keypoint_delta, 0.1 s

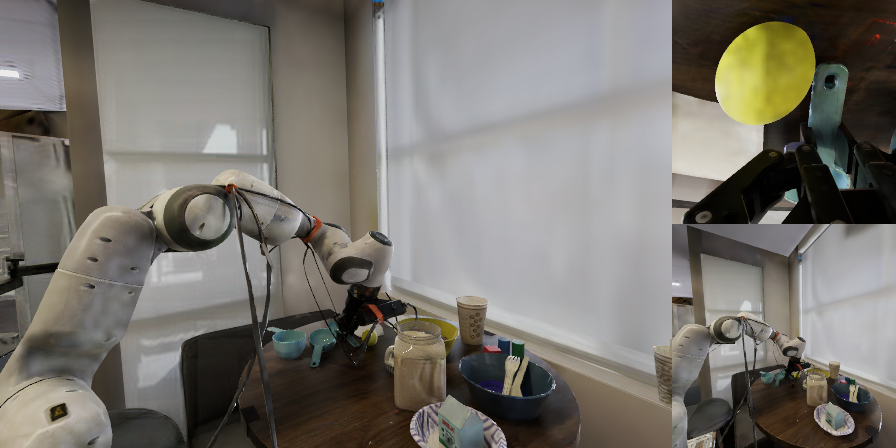R 23 393 959, -26 88 39, -82 1 -57, 21. Camera 418, 0 6 100, 100 3 0

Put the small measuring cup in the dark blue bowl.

R499487496481501485516501509
